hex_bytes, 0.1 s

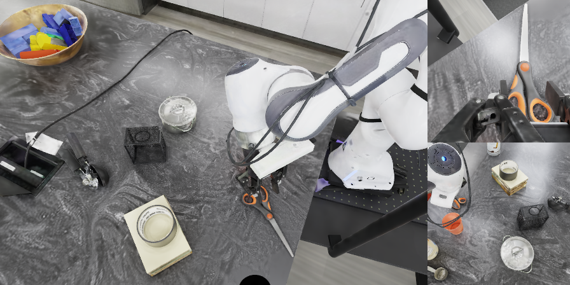R 140 666 270, 25 87 -42, -88 2 -48, 48. Camera 737, 0 84 54, 100 0 0

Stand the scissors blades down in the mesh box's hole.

7F87E981D7F381081C75D
